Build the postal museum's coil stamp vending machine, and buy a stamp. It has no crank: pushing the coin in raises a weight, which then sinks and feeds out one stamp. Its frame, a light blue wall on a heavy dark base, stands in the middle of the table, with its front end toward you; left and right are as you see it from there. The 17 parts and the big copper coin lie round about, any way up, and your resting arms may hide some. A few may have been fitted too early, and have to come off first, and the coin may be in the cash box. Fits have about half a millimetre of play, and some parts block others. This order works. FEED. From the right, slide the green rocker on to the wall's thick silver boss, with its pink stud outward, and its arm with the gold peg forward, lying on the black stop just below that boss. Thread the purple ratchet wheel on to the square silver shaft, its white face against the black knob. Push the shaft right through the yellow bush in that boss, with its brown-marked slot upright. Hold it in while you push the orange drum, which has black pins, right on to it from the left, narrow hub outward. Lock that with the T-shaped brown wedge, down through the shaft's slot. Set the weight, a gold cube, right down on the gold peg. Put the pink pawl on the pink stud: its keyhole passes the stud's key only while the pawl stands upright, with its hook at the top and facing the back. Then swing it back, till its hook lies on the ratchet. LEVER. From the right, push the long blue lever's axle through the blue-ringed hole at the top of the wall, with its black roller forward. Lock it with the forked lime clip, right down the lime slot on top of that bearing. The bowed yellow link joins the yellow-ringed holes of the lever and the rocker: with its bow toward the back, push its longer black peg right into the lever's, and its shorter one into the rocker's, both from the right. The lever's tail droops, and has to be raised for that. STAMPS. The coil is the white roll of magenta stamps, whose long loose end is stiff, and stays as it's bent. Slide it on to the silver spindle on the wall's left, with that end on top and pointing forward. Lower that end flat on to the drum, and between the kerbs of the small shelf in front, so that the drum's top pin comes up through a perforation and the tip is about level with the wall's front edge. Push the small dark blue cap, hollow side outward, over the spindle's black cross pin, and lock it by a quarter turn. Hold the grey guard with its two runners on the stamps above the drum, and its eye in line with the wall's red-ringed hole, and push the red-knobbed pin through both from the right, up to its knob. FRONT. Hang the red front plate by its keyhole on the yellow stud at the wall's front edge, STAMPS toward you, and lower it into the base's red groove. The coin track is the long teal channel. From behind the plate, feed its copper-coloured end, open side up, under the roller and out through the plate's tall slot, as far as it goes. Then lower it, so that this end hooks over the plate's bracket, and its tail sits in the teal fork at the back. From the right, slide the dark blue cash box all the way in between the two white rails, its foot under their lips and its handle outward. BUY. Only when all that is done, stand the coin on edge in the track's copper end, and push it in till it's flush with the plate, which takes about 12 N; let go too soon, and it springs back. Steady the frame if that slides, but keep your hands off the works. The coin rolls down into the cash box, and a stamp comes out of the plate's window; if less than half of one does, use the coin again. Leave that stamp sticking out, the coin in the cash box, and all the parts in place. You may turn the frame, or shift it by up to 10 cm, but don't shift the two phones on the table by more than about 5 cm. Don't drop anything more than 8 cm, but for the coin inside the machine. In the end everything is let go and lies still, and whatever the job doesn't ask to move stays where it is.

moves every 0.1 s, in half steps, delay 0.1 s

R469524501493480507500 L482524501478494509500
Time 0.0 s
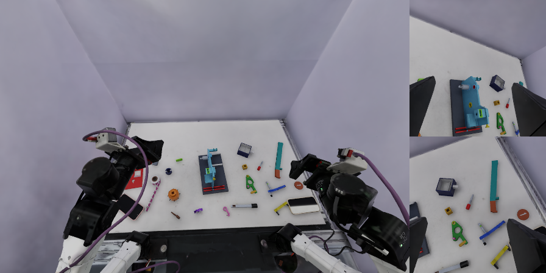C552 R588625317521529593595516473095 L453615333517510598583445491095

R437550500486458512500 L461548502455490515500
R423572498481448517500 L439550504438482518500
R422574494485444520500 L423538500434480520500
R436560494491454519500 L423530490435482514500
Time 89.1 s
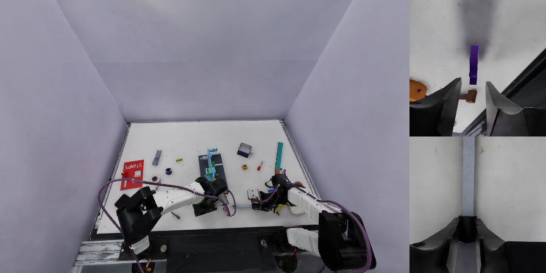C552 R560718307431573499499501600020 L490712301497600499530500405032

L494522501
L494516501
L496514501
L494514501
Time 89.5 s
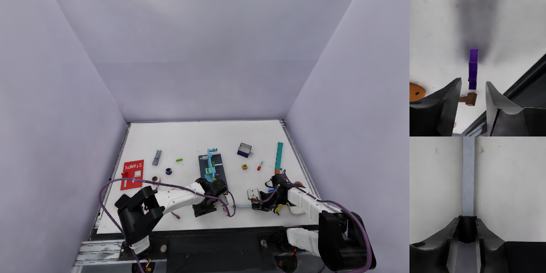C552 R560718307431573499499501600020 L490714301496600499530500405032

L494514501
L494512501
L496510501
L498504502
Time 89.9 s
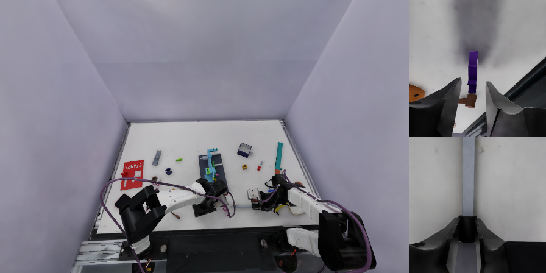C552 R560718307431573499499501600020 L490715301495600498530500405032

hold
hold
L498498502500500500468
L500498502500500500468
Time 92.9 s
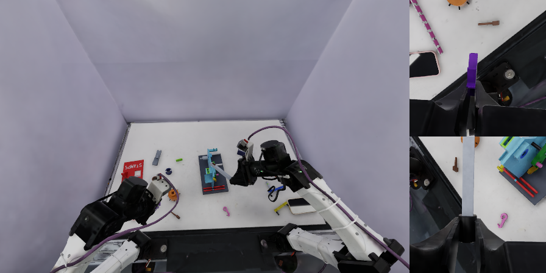C552 R523652317420555523555553564020 L451665291531586541577503436008

R402312531491534582490 L567396586558500442493
R422328520497522570490 L583376617563510445493
R447356516505512556490 L596366637562520453493
R466378513511506542490 L600356646564526458493
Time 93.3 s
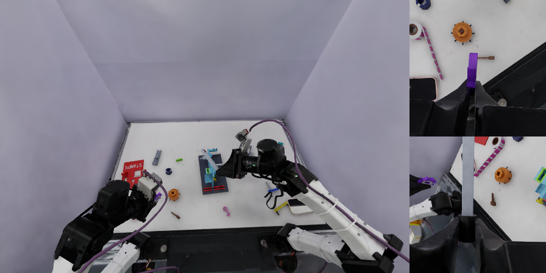C552 R512641320414539533551572547020 L454656297543570558581500441008

R478392513517502535490 L605350653567530462493
R482400509520500529490 L603342652570534465493
R483402507522498528490 L604336644574536467493
R483404507522496528490 L603330638578538468493
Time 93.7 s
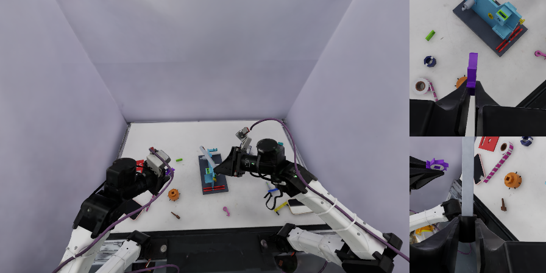C552 R509637320413535535548577542020 L468643320558549565575500434008

R485412506522496526490 L598340623575536472493
R487434504519496521490 L592350608573534473493
R491460503514496514490 L578368583564528478493
R494474499509496509490 L571378564560524479493
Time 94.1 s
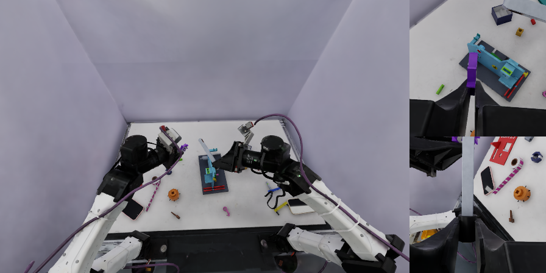C552 R508628322411525537542578547020 L480633340569530566567508426008

R496484497505496505490 L561404526547520485493
R500492498 L560424491536520488493
L546434479530516491493
L529442482524512490493
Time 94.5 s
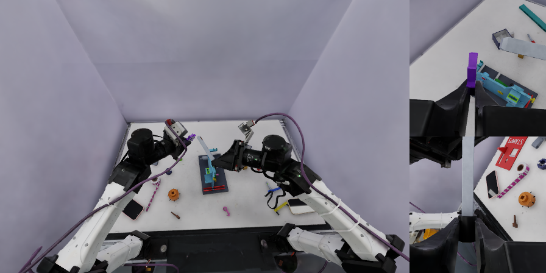C552 R507625321409521536538578550020 L487628346574519564562515423008

L514448490522506491493
R502502502 L511450492520506491493
R502502502 L509454491519504493493
R502504502 L509454491517506493493
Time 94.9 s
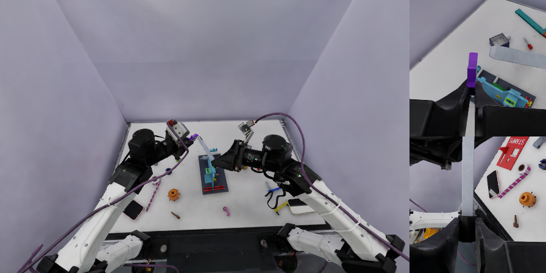C552 R507625321409521536537578550020 L489626345576517563561516423008

R502506502 L509458491517504493493
R502508502 L507468493513504494493
R500506500 L507480495509504497493
R500506500 L504494499
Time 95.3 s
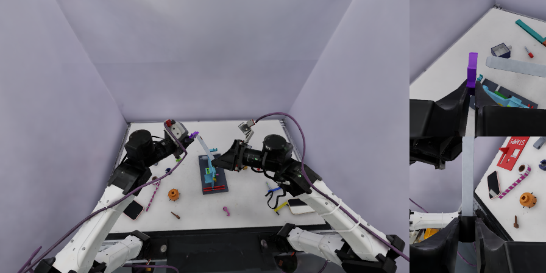C552 R507624321409520536537578551020 L489621344577510563561520423008

R500506500 L504504501
R500506500 L504506501
R500506500 L502506500
R500504500 L502506500
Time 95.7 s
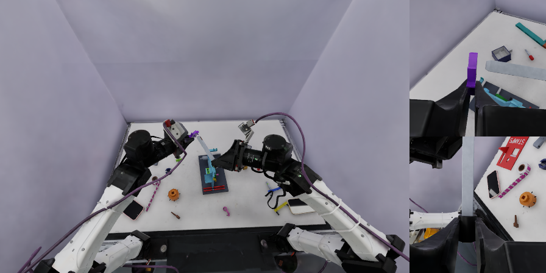C552 R507625321409521536538578550020 L490620344577509563560521423008

R502504502 L502506500
R502504502 L502506502
L500506502
L500506502
L500504502
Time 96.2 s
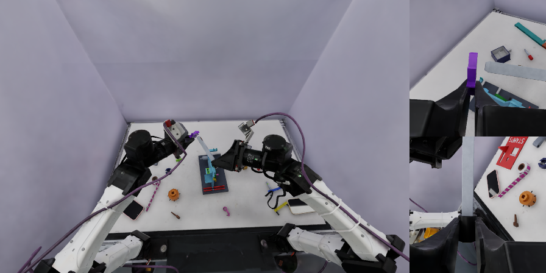C552 R507625321409521536538578550020 L490620344577509563560521423008

hold
hold
hold
hold
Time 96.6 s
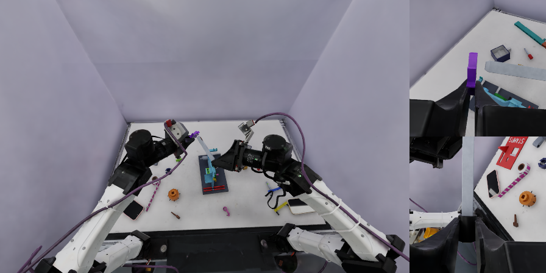C552 R507625321409521536538578550020 L490621344577510562560521423008

hold
L502494498502502502493
L506492499503504507493
L509490497505506509493
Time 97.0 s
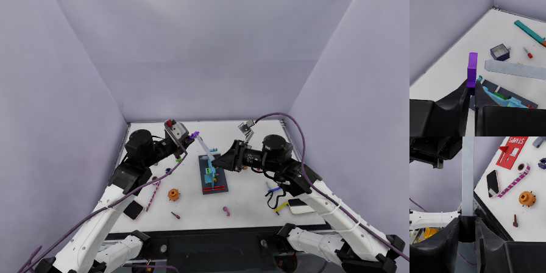C552 R507625321409521536538578550020 L490621344578510562560521422008

L511492496504506511493
L511498494504508513493
L511498494504508513493
L509500495503506509493
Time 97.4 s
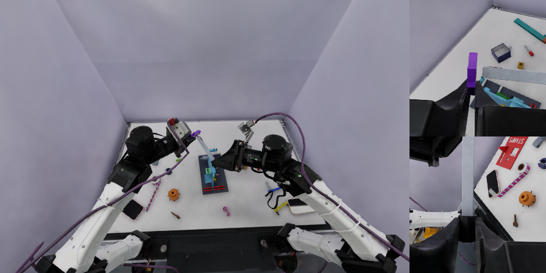C552 R507625321409521536538578550020 L491619344579512560556526421008

L505504497501504506493
L503504496
L502502498
hold
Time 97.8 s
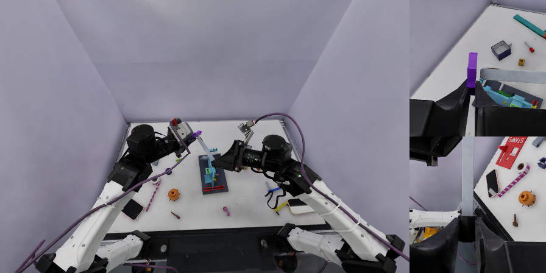C552 R507625321409521536538578550020 L492619344579514559554528421008

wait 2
L502502500
L499504504498502498493
L499506504
L499506504496502497493
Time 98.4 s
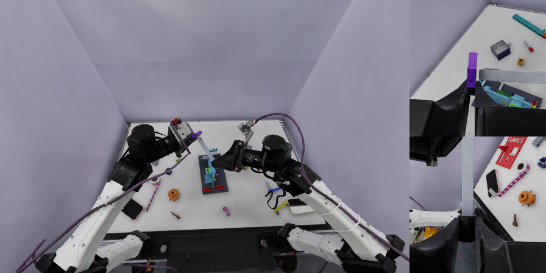C552 R507625321409522536538578550020 L492619343580515558553528420008

L502506502
L502506498
L503506496
L503506496
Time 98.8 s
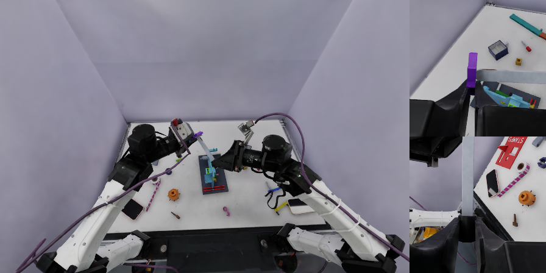C552 R507626321409522536538578550020 L493619343581515557552527419008

L503506494
L503508492
L504508490
L506508489
L504508488
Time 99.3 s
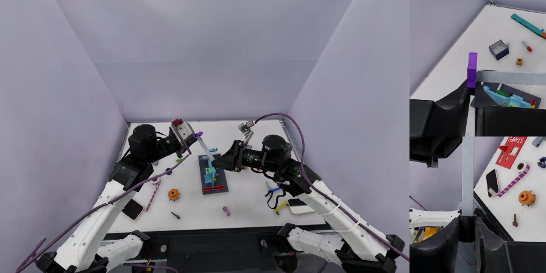C552 R507626321409522536538578550020 L493620343580515558553528420008

L504508488
L504508488
L504508488
L504508488
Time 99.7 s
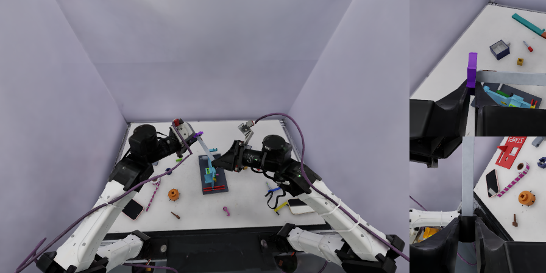C552 R507626321409522536538578550020 L493620343580515558553528420008

L504508488
L506506491
R500496502 L505506493496504497493
R500496502 L507506495496504499493
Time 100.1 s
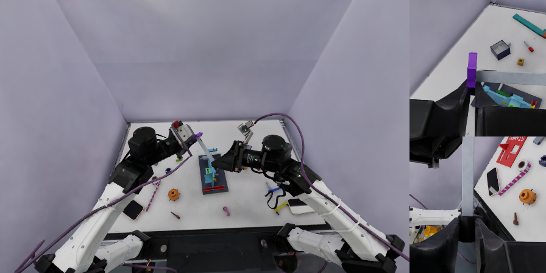C552 R507626321409522535538578550020 L493620342579514559554528421008

R499496504 L505504495496506499493
R499496504 L505504495
R499496504 L505504495
R498496502 L505504495
R498496502 L505504495
R500496502 L505504495
R499496504 L505504495
R499496504 L502500500498504500493
R499496504 L497498504500502502493
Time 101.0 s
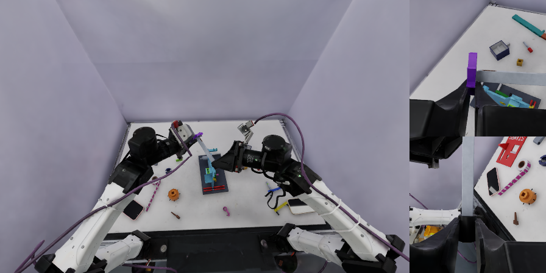C552 R507626320409522535538578550020 L493620342579514559554527421008

R499496504 L497498506
R499496504 L492494509502500502493
R499496504 L490490511
R499496504 L490490511
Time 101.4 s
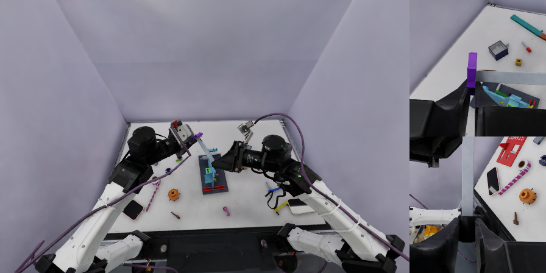C552 R507626320409522535538578550020 L493620342580514558553527420008

R499496504 L490490511
R500496502 L490492511504494503493
L490492511502494502493
L491494509504494503493
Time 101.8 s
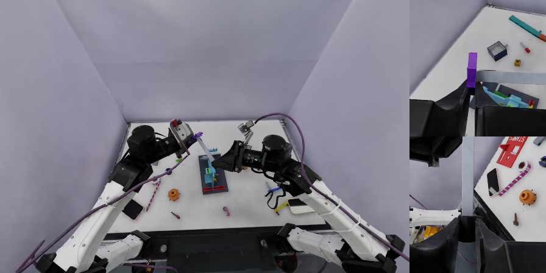C552 R507625321409522535538578550020 L493620343581514557552527419008

L492496509504494503493
L492498509504494503493
L492498509502494502493
L493498507502494502493
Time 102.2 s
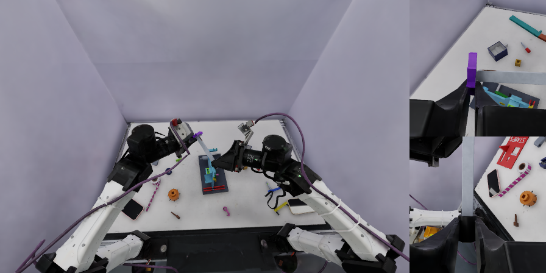C552 R507625321409521535537578551020 L493619343581514557552527419008

L493498507502494502493
L493500507502494500493
L493498507
L495498507
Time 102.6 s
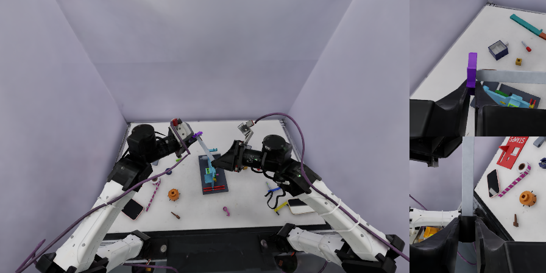C552 R507625321409521535538578550020 L493619343581515557552527419008

L495498505
R499500496 L495498505
R499500494 L497498504
R499502494 L497498504
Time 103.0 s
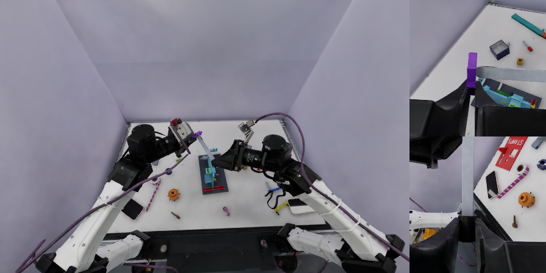C552 R507625322409521537538578550020 L492619343580515558553528420008

R501502494
R501504494
R499502494
R499502494
R501502496
R501502496
R500504498
R501504496
R501502496 L502498500500500502493
R501502496 L504500499497502506493
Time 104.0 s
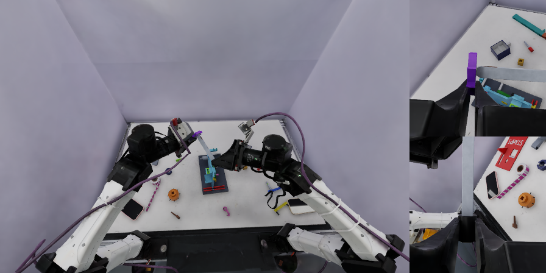C552 R507625322409521537538577550020 L492619343580515559553528420008

R501502496 L502500500495502507493
L502500500494502509493
L504498503492500511493
L502502502492500511493
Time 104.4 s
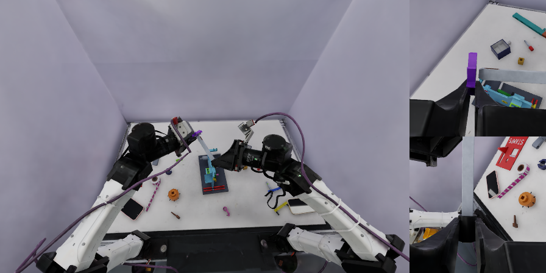C552 R507625321409521536538578550020 L492618344579516559553528420008

L504504501492500513493
L504508499492502513493
L505506497492502511493
L505506497495502507493
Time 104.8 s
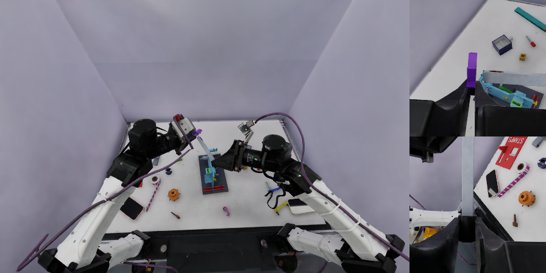C552 R507625321409522536538578550020 L492618345578520559553528420008

L503506496495502505493
L505504495497504506493
L505502495497504506493
L505500497
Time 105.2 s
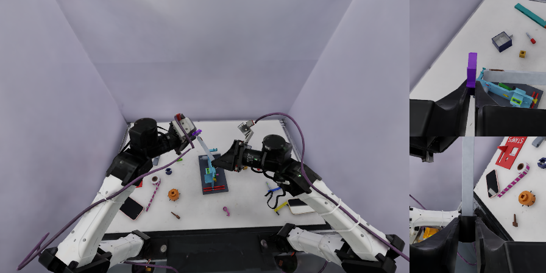C552 R507625321409522536538578550020 L492619345577523559553528420008

L505500497
hold
hold
hold
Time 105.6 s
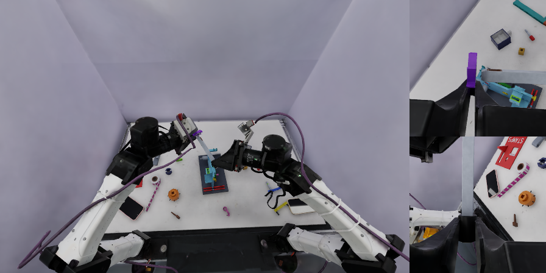C552 R507625321409522536538578550020 L492619344578525558552528419008

hold
L502496500
L502500498
L503502496
L503504494
L501506492498500498493
L501508492
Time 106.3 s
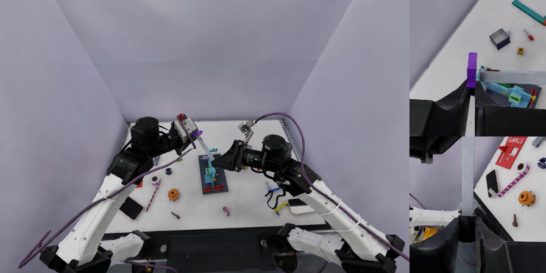C552 R507625321409522536538578550020 L493619344578525558551528419008

L502508490
L502510488
L502510488
L502510486
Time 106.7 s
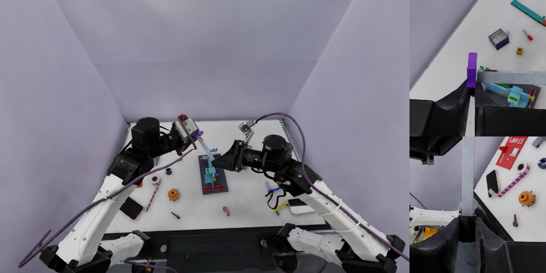C552 R507625321409521536538578550020 L493619343578525557551528418008

L502508486
L505508485
L505508483
R497500504 L506508485
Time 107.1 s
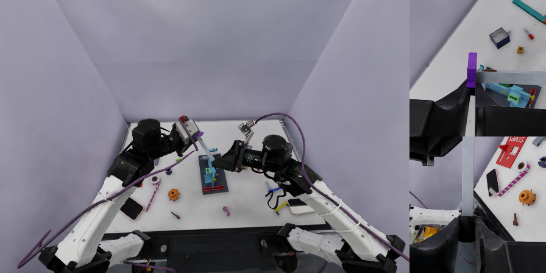C552 R507625321409522535538578550020 L493620343577526558552529419008

R499500504 L506508485
R499500504 L506508485
R499500504 L506508485
L506508485
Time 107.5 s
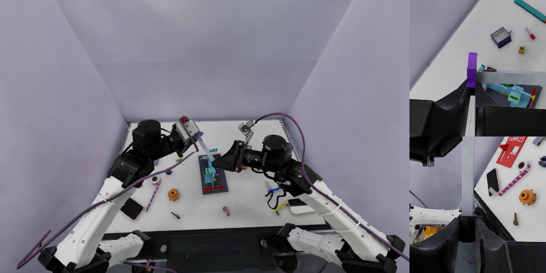C552 R507625321409522535538578550020 L493620343576525559552529420008

L506506487
R499498504 L508506489494504497493
R499500506 L508506489494504499493
R499500506 L508506491496504499493
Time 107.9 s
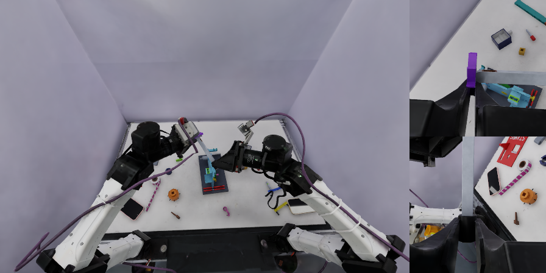C552 R507625320409522534537578550020 L493620342576524560553529421008

R499500506 L508506491
R499500506 L508506491
R499500506 L505504497
R499500506 L500502502
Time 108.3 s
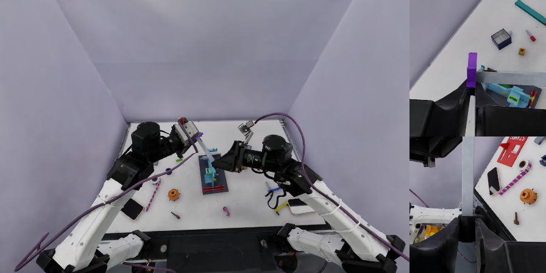C552 R507625320409522534537578550020 L493620342576524560554529421008

R499500506
R499500504 L499498506
R497500504 L496496510
R497500504 L494492515
R499500506 L491490519
R499500506 L491492517
L492498513
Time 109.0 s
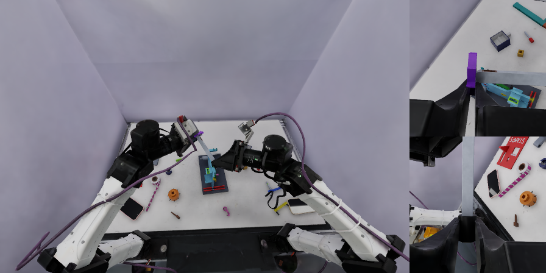C552 R507625321409521536537578551020 L493619343578523559552528420008

R500506498 L490500511
R501506496 L490500511
R501504496 L491500509
R501504496 L491500509
R500504498 L492500509
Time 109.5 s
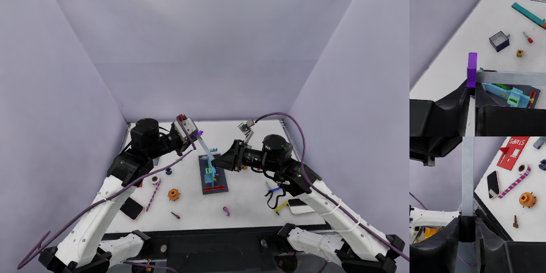C552 R507625321409520536537578551020 L493619343578524558552527419008

R500504498 L492500509
R501504496 L493500507
R501504496 L495498505
R501504496 L495498505506498501493
